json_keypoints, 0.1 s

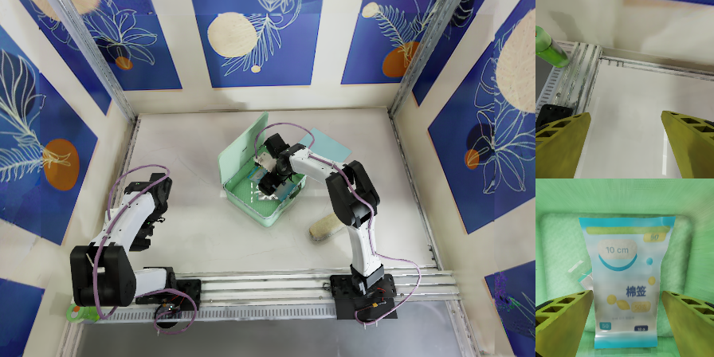R 378 -34 40, 19 28 -94, 79 -62 -3, 84. L 167 411 121, -10 66 -75, 98 18 3, 88. Camera -154 -23 971, 50 1 -86, -3 -100 -2
{"right": {"points": [355.5, -68.0, 152.5, 337.2, -2.1, 40.9, 419.3, -66.5, 38.3]}, "left": {"points": [178.9, 332.7, 211.0, 220.2, 421.2, 122.9, 114.2, 401.8, 119.7]}}

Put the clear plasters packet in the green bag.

{"right": {"points": [358.7, -68.1, 133.8, 361.9, -16.2, 21.1, 410.6, -56.6, 21.6]}, "left": {"points": [144.8, 386.9, 199.9, 140.4, 492.4, 121.5, 47.3, 439.3, 129.0]}}
